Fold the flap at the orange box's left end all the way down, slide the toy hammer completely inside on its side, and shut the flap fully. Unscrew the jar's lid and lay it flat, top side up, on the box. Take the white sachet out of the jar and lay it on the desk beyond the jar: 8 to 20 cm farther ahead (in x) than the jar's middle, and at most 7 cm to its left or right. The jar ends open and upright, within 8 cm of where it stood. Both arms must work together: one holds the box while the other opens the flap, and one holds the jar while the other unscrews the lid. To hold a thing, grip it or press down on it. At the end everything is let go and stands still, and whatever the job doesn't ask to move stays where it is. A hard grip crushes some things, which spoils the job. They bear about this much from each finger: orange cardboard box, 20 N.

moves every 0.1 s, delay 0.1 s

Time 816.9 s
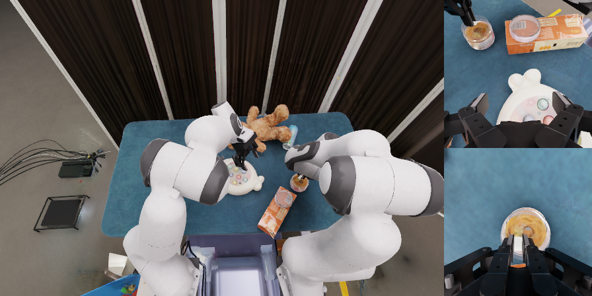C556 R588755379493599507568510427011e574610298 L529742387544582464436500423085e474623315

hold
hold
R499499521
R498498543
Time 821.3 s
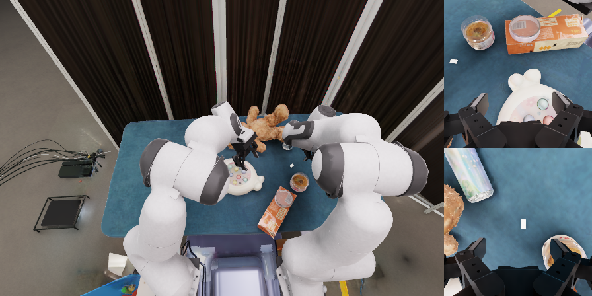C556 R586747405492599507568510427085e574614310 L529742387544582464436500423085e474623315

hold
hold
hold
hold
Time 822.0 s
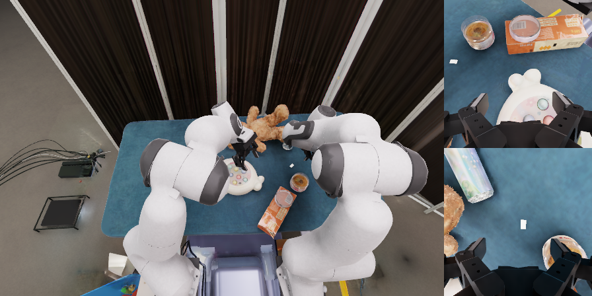C556 R586747405493599507568510427085e574614310 L529742387544582464436500423085e474623315

done
